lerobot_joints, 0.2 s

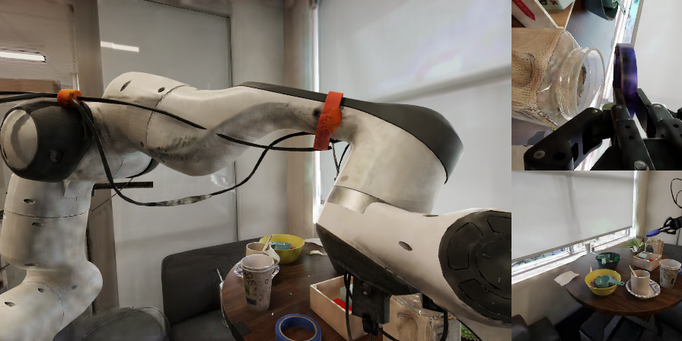R joints -32 14 -13 -102 75 105 -21, 628 -289 200, 73 57 -38, 30 23 93, 16. Camera 169 -554 402, 44 90 -6, 90 -44 -2
{"j1.pos": -31.8, "j2.pos": 14.3, "j3.pos": -12.9, "j4.pos": -101.7, "j5.pos": 75.0, "j6.pos": 105.2, "j7.pos": -20.8, "grip.pos": 18}

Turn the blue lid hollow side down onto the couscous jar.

{"j1.pos": -32.0, "j2.pos": 15.3, "j3.pos": -13.0, "j4.pos": -102.4, "j5.pos": 75.6, "j6.pos": 105.3, "j7.pos": -22.5, "grip.pos": 0}
